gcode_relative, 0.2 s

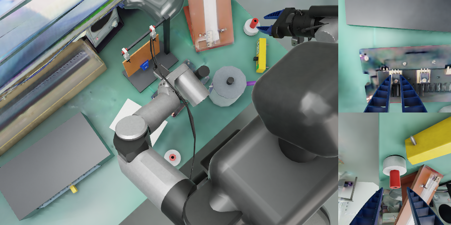R 307 -428 93, 64 13 -76, -19 98 0, 46. L 334 -3 26, 20 1 -98, 10 -99 1, 16. Camera 124 212 1202, 14 -13 -98, -67 -74 0

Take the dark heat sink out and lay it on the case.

T2 G91 G1 X-0.8 Y0.6 Z9.8 A0.0 B0.0 C0.0 S0.0
